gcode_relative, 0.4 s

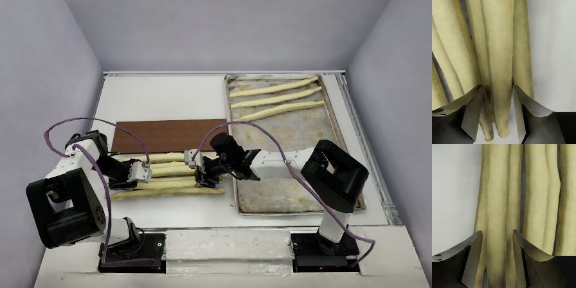R 206 106 60, -8 84 -53, 99 11 3, 39. L 203 330 51, 0 -46 -89, -100 4 -3, 39. Camera -109 45 859, 50 -1 -87, -1 -100 1

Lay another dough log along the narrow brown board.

T1 G91 G1 X0.1 Y-0.3 Z-1.1 A-0.3 B0.0 C-0.1 S37.8
T2 G91 G1 X-0.1 Y0.0 Z0.4 A0.0 B0.0 C0.0 S37.6
